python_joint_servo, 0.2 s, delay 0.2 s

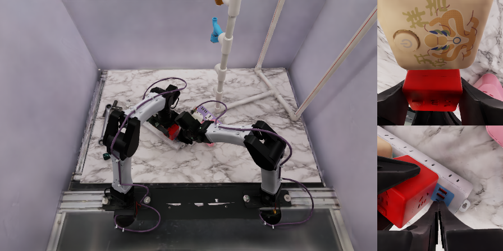R joints 53 111 71 -15 10 70, 282 79 46, 48 36 -80, -22 -84 -50, 0. L joints -27 114 89 -65 -3 -80, 316 118 63, 2 6 -100, 79 -61 -2, 60. Camera -168 40 952, 50 -1 -87, -1 -100 0
right.servo_j([0.924, 1.935, 1.244, -0.254, 0.177, 1.218])
right.gripper.move(0.000)
left.servo_j([-0.472, 1.991, 1.546, -1.138, -0.046, -1.390])
left.gripper.move(0.060)

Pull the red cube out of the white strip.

right.servo_j([0.926, 1.957, 1.213, -0.287, 0.184, 1.213])
left.servo_j([-0.497, 1.948, 1.747, -1.356, -0.097, -1.408])
left.gripper.move(0.019)
